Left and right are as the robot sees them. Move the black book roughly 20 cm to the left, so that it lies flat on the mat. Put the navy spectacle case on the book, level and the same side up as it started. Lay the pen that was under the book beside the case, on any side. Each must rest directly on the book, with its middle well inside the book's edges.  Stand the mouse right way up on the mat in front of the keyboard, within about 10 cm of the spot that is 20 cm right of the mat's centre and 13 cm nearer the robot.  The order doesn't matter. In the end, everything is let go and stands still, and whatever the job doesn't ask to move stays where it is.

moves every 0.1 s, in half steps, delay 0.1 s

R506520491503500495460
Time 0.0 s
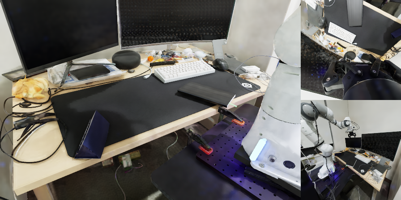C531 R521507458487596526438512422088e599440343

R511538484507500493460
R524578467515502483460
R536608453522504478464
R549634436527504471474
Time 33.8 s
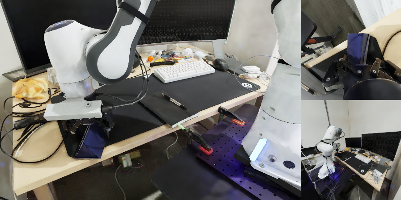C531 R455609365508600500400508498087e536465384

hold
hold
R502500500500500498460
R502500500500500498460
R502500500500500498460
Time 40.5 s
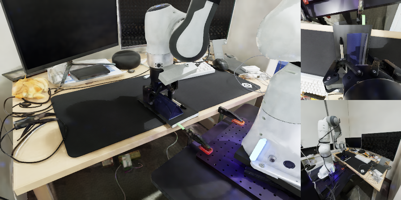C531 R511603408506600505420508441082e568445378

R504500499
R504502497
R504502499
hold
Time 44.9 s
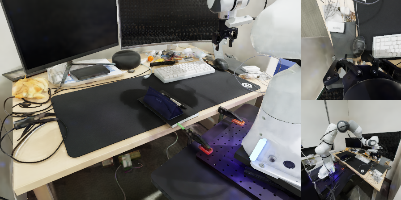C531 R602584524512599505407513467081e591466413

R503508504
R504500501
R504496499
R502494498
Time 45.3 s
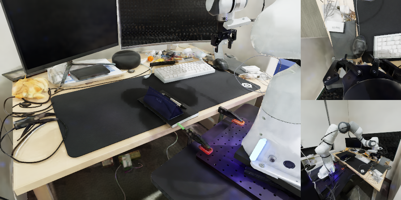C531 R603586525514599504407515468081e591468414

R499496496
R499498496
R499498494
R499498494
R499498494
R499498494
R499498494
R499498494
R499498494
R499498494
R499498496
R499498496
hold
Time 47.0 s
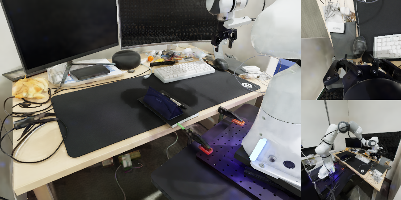C531 R603585524514599504407515468081e591467414

R497518492500508502506
R493536483500518502506
R492556477500524502505
R490570477502526502500
R492576489504520501500
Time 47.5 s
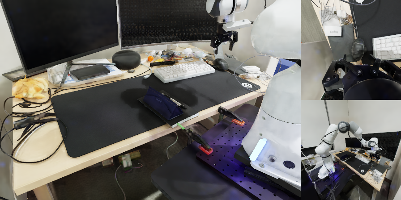C531 R602590520513599502404513475088e591468414

R494578501504512499500
R498570511504508499500
R501562516504504497500
R503552518504504497500
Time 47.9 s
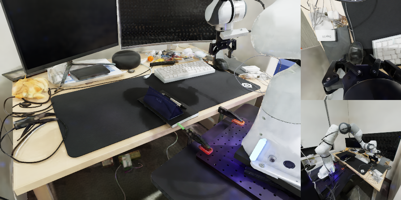C531 R601600517513599501403512479088e591470416

R504546520
R504540522504502497500
R504536524506502497500
R505528526506502497500
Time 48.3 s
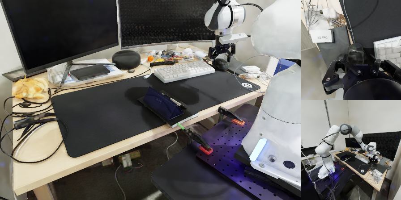C531 R601604517512599501403512480088e591473418

R505522526506502497500
R504516524
R504514524
R504512524
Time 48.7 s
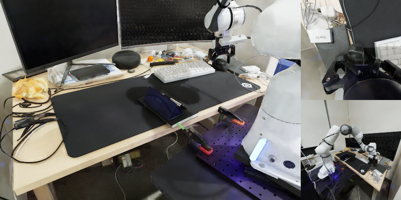C531 R601605517512599501403512480088e591473418

R504512524
R504512522
R501510518
R502508512
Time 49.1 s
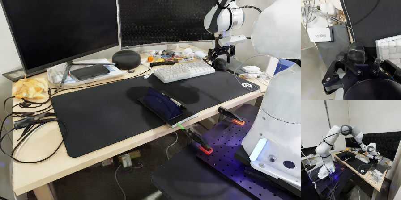C531 R601606519513599503403514480088e590475419

R503506506
hold
hold
R500494498
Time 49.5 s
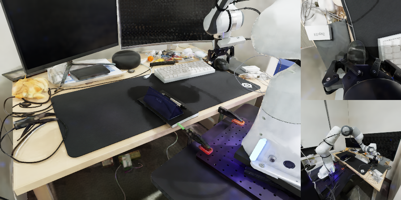C531 R602608520514599503403514481088e590476420

R499496496
R499496496
R499496496
R499496496
R499496496
R499496496
R499496496
R499496496
R499496496
R499496496
R499498494
R499498494
R499500494
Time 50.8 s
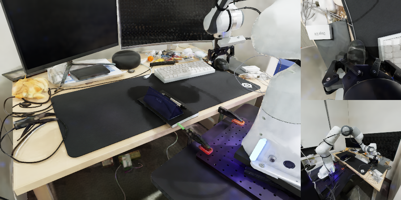C531 R602607521514599503403514481088e590476420

R499500494
R499500494498500500460
R499500494498500500460
R499500496498500500460
R499500496498500500460
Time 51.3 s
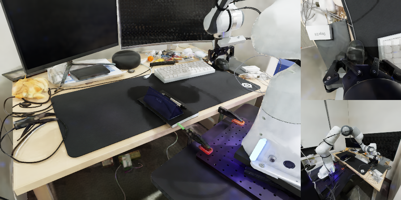C531 R602607520514599503403514481081e590476420

R499500496498500500460
R499500496498500500460
hold
hold
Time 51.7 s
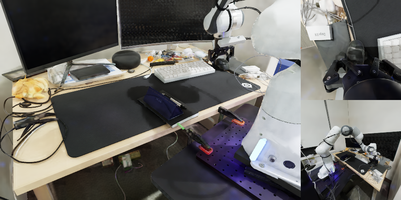C531 R602607520514599503403514481081e590476420

hold
hold
R500480500
R500460500
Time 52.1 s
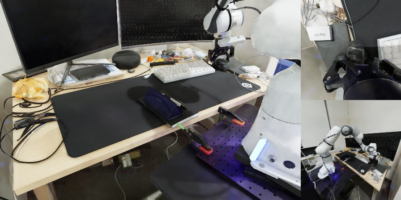C531 R602607520514599502403514481081e590475420

R492432489
R486410478
R464422437
R447442402
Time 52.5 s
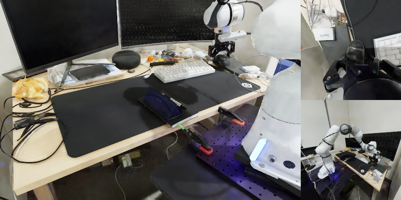C531 R600597518514599502403514480081e589469415

R430466364
R419480346
R417488336506500501490
R420488332507498505490
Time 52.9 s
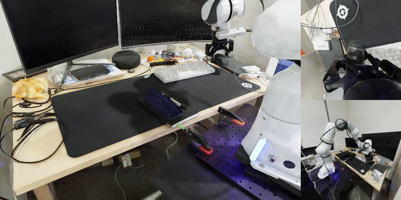C531 R589595497514599499403513479081e586458404

R430486330506494511490
R438484330504490520490
R446484337504490524490
R451484344503488526490
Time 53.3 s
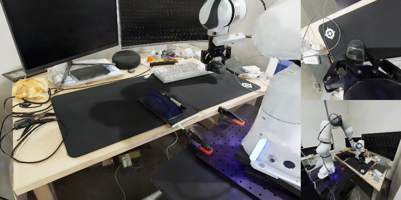C531 R579595474509600497403508476081e584450392

R464494372504488524490
R473506397506488521490
R485526442509492515490
R493546473510496508490
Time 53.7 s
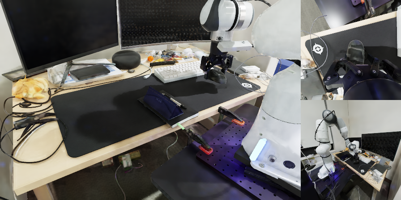C531 R572597452498600494405497470081e584444381

R498552502509500504490
R499554518509500504490
R499544529507500505490
R500536533507500505490
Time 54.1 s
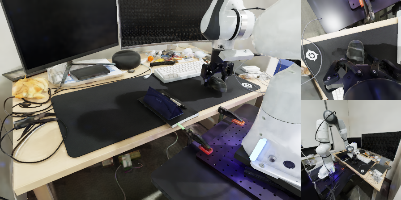C531 R572603446497600495405495468081e584445383

R501526536507502503490
R501520538509502502490
R501514540509502502490
R501510540509502502490
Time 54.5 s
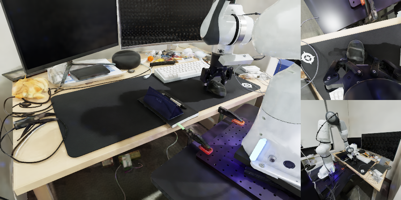C531 R572607445496600495405495468081e584447387

R501506540509502502490
R501506540509502502490
R501504540509502502490
R501504540507502503490
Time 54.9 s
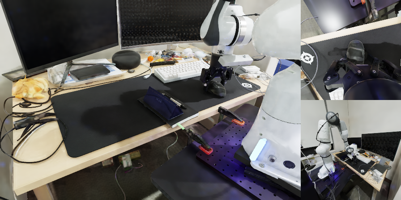C531 R571607446496600495405495468081e584447387

R502506534
R502506524
R503506514
R501502504
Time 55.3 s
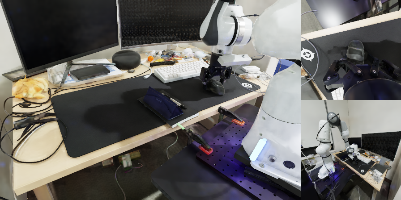C531 R572608450495600498405495469081e584448389

hold
hold
R499498496500500500514
R499498496500500500507
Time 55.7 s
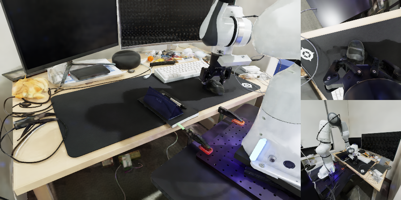C531 R572608451495600498405494469081e584448390

R499498496500500500507
R499498496
R499498496
R499498496
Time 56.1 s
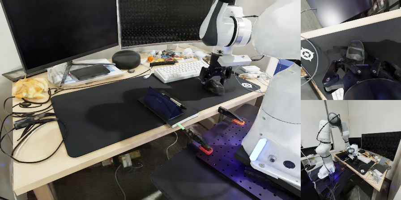C531 R572608450495600498405494469088e584448389

R499498496
R499498496
R499498496
R499498496
R499498496
R499498496
R500496498
R500474498
R500452498
R495410497500496498500
R492376491500494498500
R481352483501478494500
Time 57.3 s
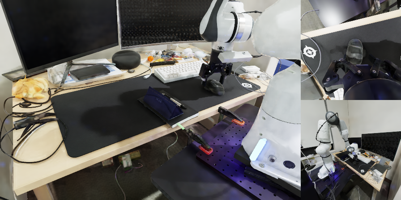C531 R571600452495600499406495468088e583445381

R469342473502462491500
R468368469502460489500
R474398470502466489500
R489440476501478492500
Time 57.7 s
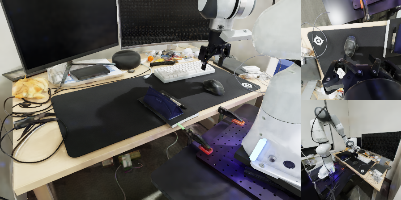C531 R566582450497600500411498454088e582440364

R503472481499488494500
R510492488497494494500
R509500492495496495500
R508500497495498497500
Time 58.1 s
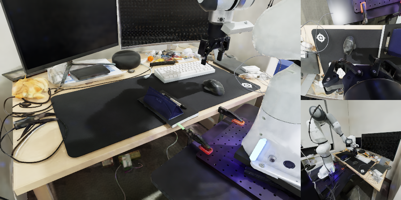C531 R565577448498600502414500448088e582439355

R508500499495498497500
R506498501
R505498503
R503496506
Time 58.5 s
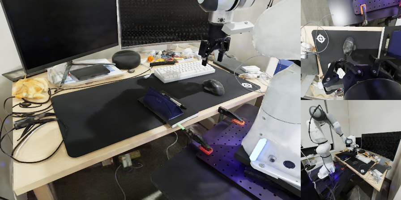C531 R565577447500600500415500447088e582439355

R501496508
R501498506
R501500504
hold
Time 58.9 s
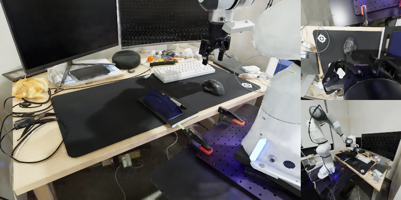C531 R566576448500600500415500447088e582439355

hold
hold
hold
hold
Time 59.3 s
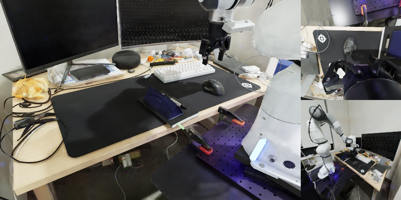C531 R566576448500600500415500447088e582439355

hold
hold
hold
hold
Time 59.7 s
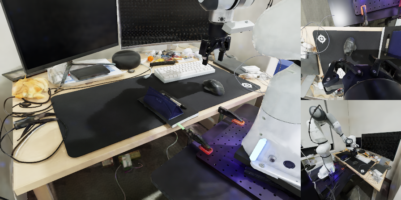C531 R566577447500600499415500447088e582439356

hold
hold
hold
hold
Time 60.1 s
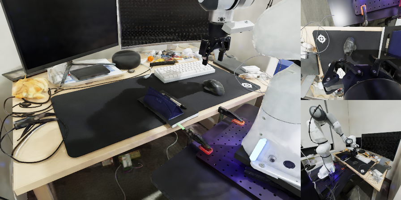C531 R566577448500600499415500447088e582439356

done
